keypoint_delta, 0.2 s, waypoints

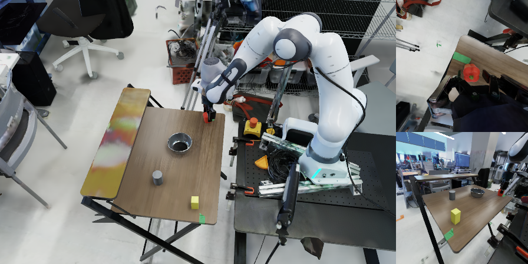R 61 1131 1055, 0 100 -2, 29 -2 -96, 67. Camera 1174, 1 77 64, 100 -1 0

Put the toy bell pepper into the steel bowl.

R499502499504498499499501507
